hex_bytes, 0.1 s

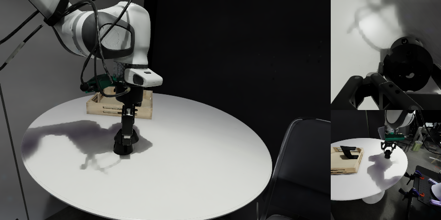R -82 272 452, 0 100 -3, -17 3 99, 72. Camera 319, 4 36 93, 99 -12 0

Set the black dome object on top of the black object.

800802808800800800A19
